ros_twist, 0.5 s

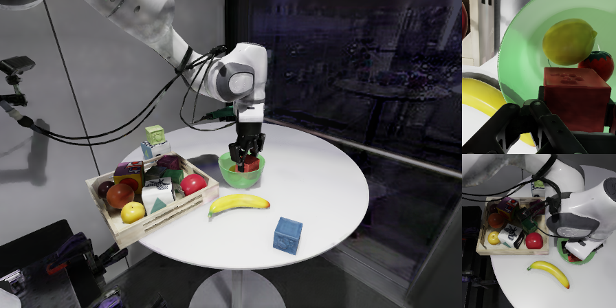R 658 -68 78, -2 0 -100, 100 2 -2, 49. Camera 194 -491 457, 60 64 -47, 73 -69 -1

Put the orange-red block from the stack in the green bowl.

twist: {linear: {x: 0.000, y: 0.000, z: 0.000}, angular: {x: 0.00, y: -0.01, z: 0.00}}
gripper: {position: 0.063}
